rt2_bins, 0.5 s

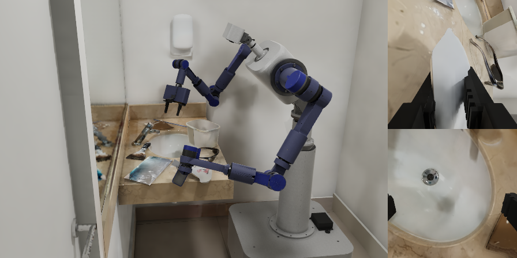R 494 -290 144, 29 31 -91, 73 -68 1, 81. L 465 240 47, -5 -91 -42, -50 -34 80, 14. Camera 581 1776 794, -10 -93 -34, -99 10 0

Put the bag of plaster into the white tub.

0 128 128 128 128 128 128 0 126 120 162 131 123 124 255
